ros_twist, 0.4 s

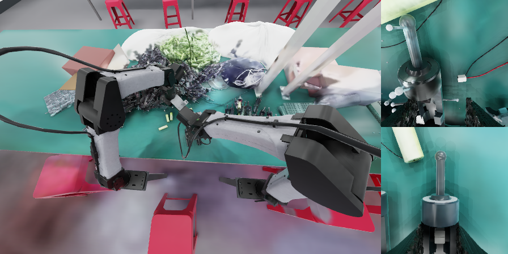R 245 -20 20, 26 5 -97, 23 -97 1, 26. L 434 143 27, 20 13 -97, -81 58 -9, 40. Camera 48 -14 563, 39 5 -92, 6 -100 -3

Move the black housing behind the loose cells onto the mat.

right_twist: {linear: {x: -0.001, y: 0.000, z: -0.001}, angular: {x: -0.01, y: 0.00, z: 0.01}}
right_gripper: {position: 0.000}
left_twist: {linear: {x: 0.002, y: -0.001, z: 0.000}, angular: {x: 0.01, y: 0.00, z: 0.00}}
left_gripper: {position: 0.040}
